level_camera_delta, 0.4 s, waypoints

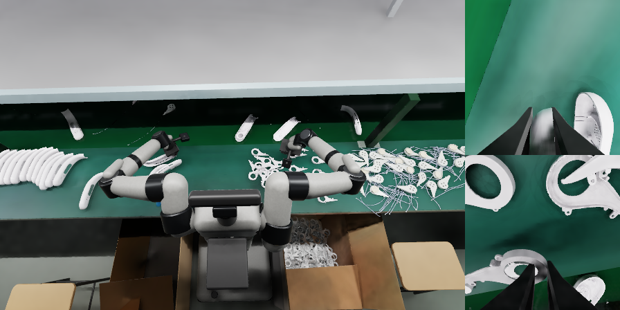R 271 1141 604, 7 99 15, -94 2 33, 11. L -330 1149 615, 10 99 5, 47 0 -88, 17. Camera 1194, -2 89 46, 100 2 0

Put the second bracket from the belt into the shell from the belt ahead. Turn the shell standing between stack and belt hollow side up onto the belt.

R455476580508462487489 L496439513500499501483
